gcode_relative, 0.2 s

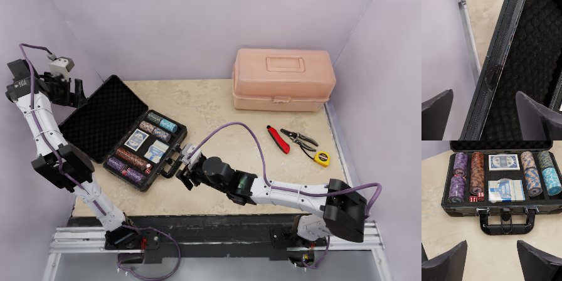R 207 108 186, 50 80 -33, 85 -53 0, 61. L 478 523 240, 70 -11 -70, -23 -97 -8, 76. Camera -83 7 925, 47 0 -88, -1 -100 -1

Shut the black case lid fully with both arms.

T1 G91 G1 X0.0 Y0.0 Z0.0 A0.0 B0.0 C0.0 S60.3
T2 G91 G1 X-0.6 Y2.3 Z-0.1 A0.1 B-0.2 C-0.1 S76.2
